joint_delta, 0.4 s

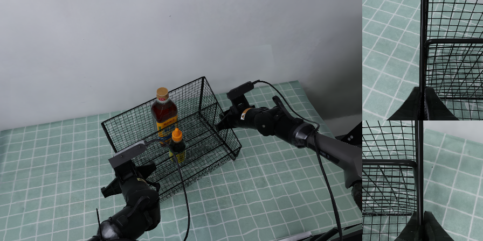R joints 13 93 -59 7 16 -10, 423 -167 160, 63 22 -74, 33 -95 0, 2. L joints -54 85 -46 62 55 -111, 305 163 170, 72 25 -64, 33 -94 -1, 2. Camera 15 64 790, 55 -12 -83, -22 -98 0

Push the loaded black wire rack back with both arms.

R489532452523504471498 L538525469503470524498
